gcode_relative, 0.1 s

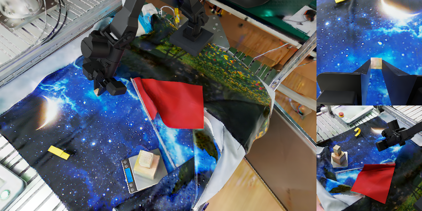R 457 -108 36, 57 -11 -82, -19 -98 0, 15. Camera 654 298 653, -40 -28 -87, -61 79 3

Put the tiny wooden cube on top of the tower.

G91 G1 X3.2 Y2.9 Z2.2 A0.1 B0.0 C0.2 S7.5
